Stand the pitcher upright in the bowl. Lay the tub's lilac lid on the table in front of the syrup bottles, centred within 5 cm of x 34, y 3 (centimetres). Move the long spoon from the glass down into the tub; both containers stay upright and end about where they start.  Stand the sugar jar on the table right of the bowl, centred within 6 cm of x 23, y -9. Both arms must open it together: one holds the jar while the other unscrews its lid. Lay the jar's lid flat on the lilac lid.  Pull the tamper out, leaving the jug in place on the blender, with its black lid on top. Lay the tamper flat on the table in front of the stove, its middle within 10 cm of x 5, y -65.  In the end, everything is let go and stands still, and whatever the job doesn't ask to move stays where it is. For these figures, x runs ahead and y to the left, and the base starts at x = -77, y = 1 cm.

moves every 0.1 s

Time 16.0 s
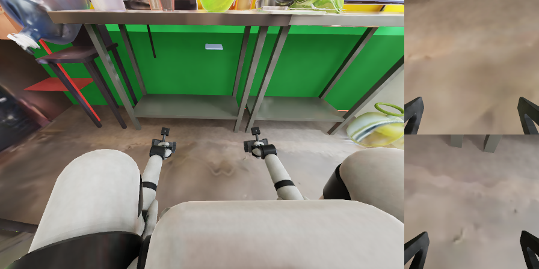C545 R585663384512565575598481501089e575610267 L445664382488566574598520499089e456610265

R497477495494503505500 L501486498501500499500 B500500503
R496453490488507509500 L499473496501500499500
R496434493489509511500 L499466496501501499500
R498433495489509510500 L495469494501501499500
R493442495490507509500 L496471492
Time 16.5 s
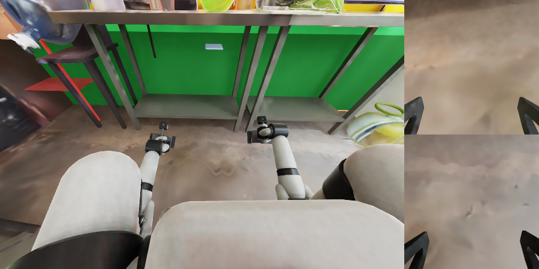C545 R583642378508582557600495492089e573608273 L446649381491564576598517497089e453610261

R494445498492506508500e480487532 L497471492500500499500
R495453500497503504500 L498470494501500498500
R496458502 L497469494501501498500
R501464499 L498470493
R507464497 L498468492500500499500
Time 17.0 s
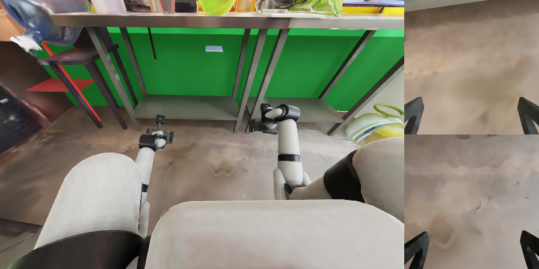C546 R580618376505584553599501489089e571596279 L447629378494562578599514496089e451602258

R503461498 L498462494501500498500
R503461499501499499500 L498461494501501498500
R503472498498501499500 L498476495
R503472497497501499500 L498476495
R501467498 L498471494500500499500
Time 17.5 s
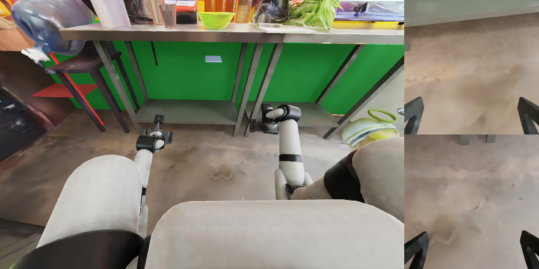C545 R579620380505584553599501489089e571598283 L446629380497560580599512495089e450604259

R501461500502500499500 L498463494501501498500
R500471498499501499500 L498475495
R500472498 L497475496
R499469497 L499470494500500499500
R500464499501499500500 L499463494501501499500
